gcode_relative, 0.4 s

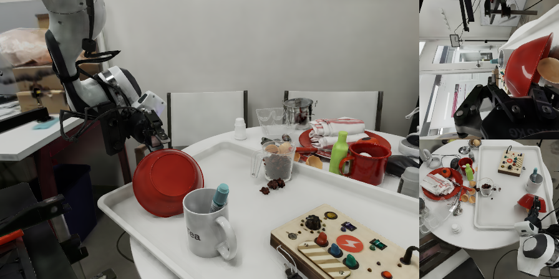R 447 147 131, -17 -98 -11, 2 11 -99, 48. Camera 159 -364 396, 58 72 -39, 76 -65 -6

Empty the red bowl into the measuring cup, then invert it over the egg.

G91 G1 X1.0 Y4.4 Z-12.4 A8.8 B-0.9 C0.1 S65.2
